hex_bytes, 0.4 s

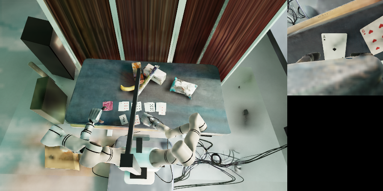R 16 1301 455, 7 99 15, -92 1 39, 68, tips -24 82 139, -31 139 144, -31 81 87, -46 85 74, -65 86 72. L -327 1168 451, 45 85 28, 21 -41 89, 100, tips 8 67 148, 18 157 145, 23 83 92, 38 90 76, 56 92 67. Camera 1329, -1 88 47, 100 2 0

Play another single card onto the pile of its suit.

81780688F8008008005AF800800800800800800800800800800800800800800800800800800800800800000800800800800800800800800800800800800800800800
